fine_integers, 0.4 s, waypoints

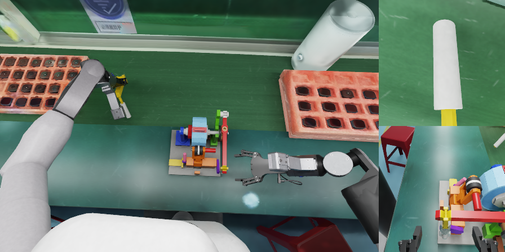R 233 -189 191, 1 83 -55, 100 0 1, 69. L 599 294 55, 41 5 -91, -30 95 -9, 20. Camera 142 -32 841, 33 1 -94, 4 -100 0
23281,-18912,19115,-16284,-16294,-8842,6858,59909,29355,5509,-4386,26864,-289,1999

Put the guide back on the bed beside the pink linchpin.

23300,-18913,19104,-16284,-16295,-8843,7040,56550,23165,6714,-9060,25355,-4570,396
